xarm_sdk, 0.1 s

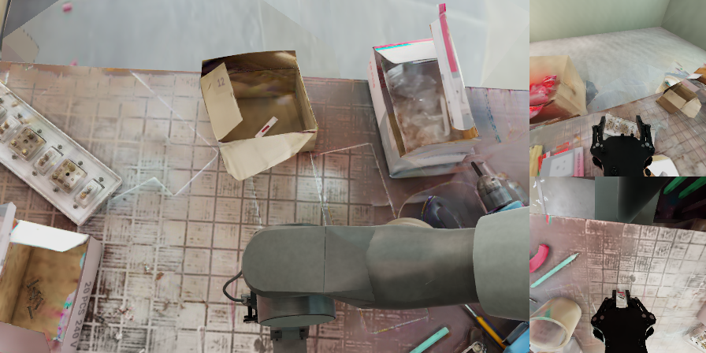R 282 -31 17, 1 0 -100, -11 99 0, 20. L 471 333 212, 80 -23 -56, -26 -96 2, 70. Camera 149 -22 949, 31 3 -95, 9 -100 0
right.set_servo_cartesian([281.5, -31.1, 16.6, 179.8, 0.4, -174.0])
right.set_gripper_position(245)
left.set_servo_cartesian([471.3, 332.6, 212.5, 177.5, -56.1, -13.3])
left.set_gripper_position(850)

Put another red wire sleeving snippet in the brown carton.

right.set_servo_cartesian([281.3, -31.2, 9.5, 179.8, 0.4, -173.8])
right.set_gripper_position(251)
